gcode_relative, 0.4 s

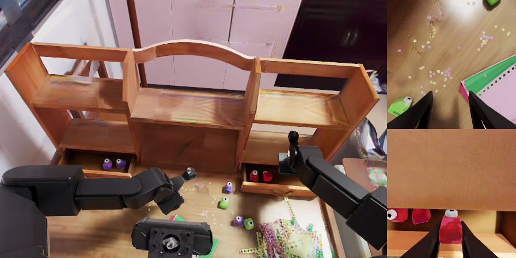R 476 -321 76, 28 0 -96, 2 -100 0, 26. L 335 49 75, 15 -22 -96, -80 -61 1, 46. Camera 1 -25 859, 62 3 -78, 8 -100 2

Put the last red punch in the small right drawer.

T1 G91 G1 X0.2 Y0.3 Z-30.4 A-0.2 B-0.3 C-0.3 S15.0
T2 G91 G1 X-5.3 Y-58.1 Z-1.9 A0.0 B-0.7 C-9.3 S46.6
